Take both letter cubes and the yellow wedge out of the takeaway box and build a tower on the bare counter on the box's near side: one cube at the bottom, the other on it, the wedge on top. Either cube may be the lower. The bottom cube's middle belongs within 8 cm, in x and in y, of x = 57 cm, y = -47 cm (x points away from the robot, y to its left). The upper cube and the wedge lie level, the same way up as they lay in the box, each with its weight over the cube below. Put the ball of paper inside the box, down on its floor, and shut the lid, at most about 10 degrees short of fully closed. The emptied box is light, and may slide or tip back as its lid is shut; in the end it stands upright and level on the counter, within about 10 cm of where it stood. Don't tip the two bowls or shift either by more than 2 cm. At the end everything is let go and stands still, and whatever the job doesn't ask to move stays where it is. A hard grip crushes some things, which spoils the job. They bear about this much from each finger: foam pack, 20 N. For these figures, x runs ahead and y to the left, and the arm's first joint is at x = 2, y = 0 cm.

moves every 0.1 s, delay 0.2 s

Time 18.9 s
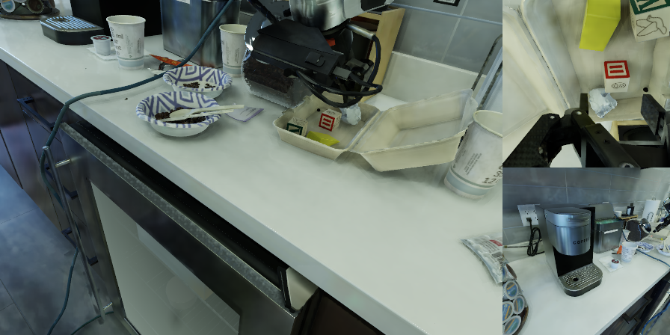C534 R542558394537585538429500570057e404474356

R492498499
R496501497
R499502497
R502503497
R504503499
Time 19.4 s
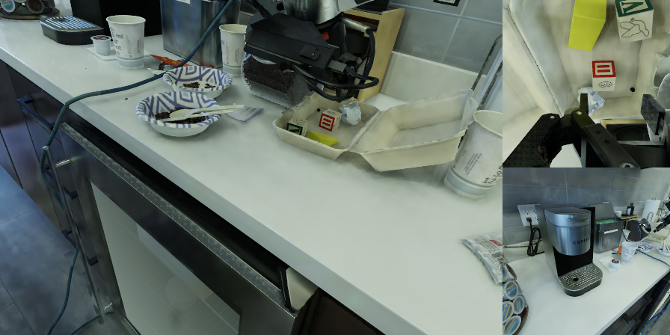C534 R539556395535585539426499568057e403471355

R504502500
R504501501
R504501501
R503501500
R503501500
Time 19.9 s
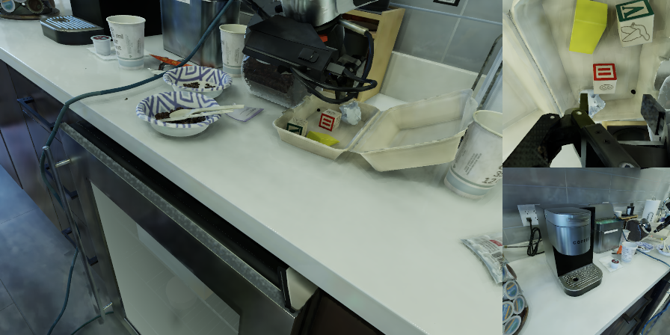C534 R539557395536585539427500568057e402470355

R503501501
R503501501
R503501501
R503501501
R503501501
R503500501
R503500501
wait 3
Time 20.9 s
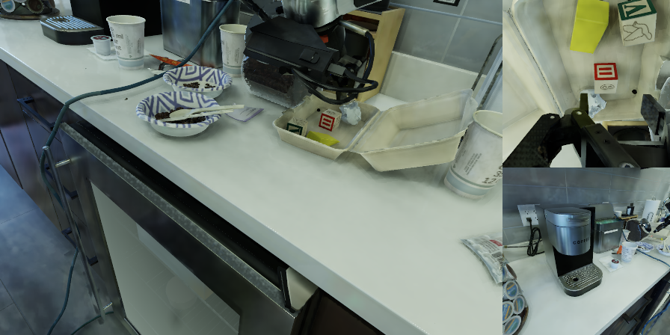C534 R539557395536585539427500568057e403471355

hold
hold
R499500498
hold
hold
